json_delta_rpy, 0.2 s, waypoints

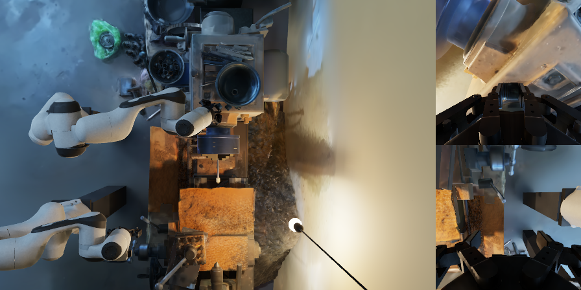R 321 -253 309, -5 1 -100, -100 1 5, 85. L 728 304 329, 39 32 -87, -62 78 1, 24. Camera 689 141 1981, 3 0 -100, 100 1 3

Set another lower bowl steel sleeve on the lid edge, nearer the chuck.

{"left": {"position": {"x": 0.0, "y": 0.4, "z": 0.1}, "rotation": {"roll": -0.1, "pitch": 0.2, "yaw": 0.2}, "grip": 0.47}}
